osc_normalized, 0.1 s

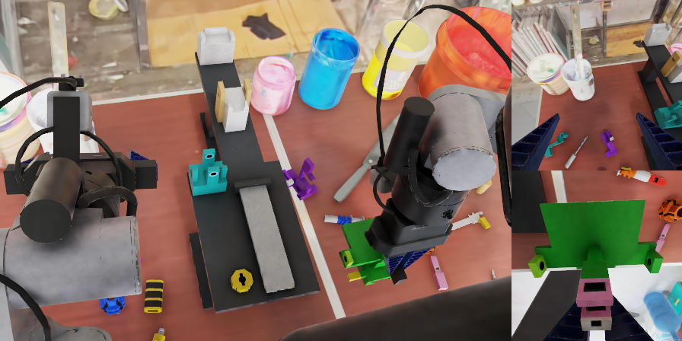R 238 -191 140, -14 -1 -99, -1 -100 1, 16. L 440 229 280, 81 -10 -57, -14 -99 -3, 103. Camera 38 198 856, 49 -26 -83, -28 -95 14

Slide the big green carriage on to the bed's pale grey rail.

[-0.008, 0.006, 0.025, -0.006, 0.000, -0.001, 1.00, 0.000, 0.000, 0.000, 0.000, 0.000, 0.000, -1.00]
